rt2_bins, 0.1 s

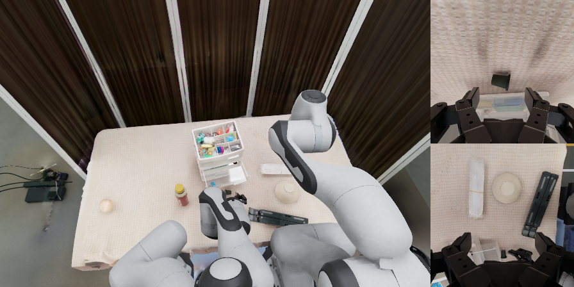R 328 -256 322, 0 2 -100, -100 2 0, 85. L 293 -27 55, 69 4 -73, -4 100 1, 62. Camera -166 43 1182, 56 -2 -83, -7 -100 -3

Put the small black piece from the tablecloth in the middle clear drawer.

0 128 128 128 128 128 128 0 130 128 125 128 128 129 68
